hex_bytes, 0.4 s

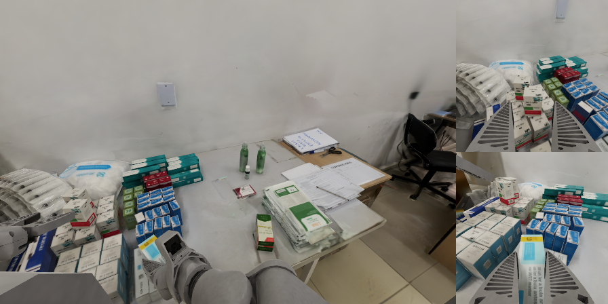R -188 516 299, -62 56 56, 67 0 74, 55. L -456 407 334, -6 52 85, 100 0 8, 79. Base. Camera 613, 1 51 86, 100 -2 0

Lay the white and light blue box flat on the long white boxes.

73D7FD8887FD80A802941800800800800800800552800800800
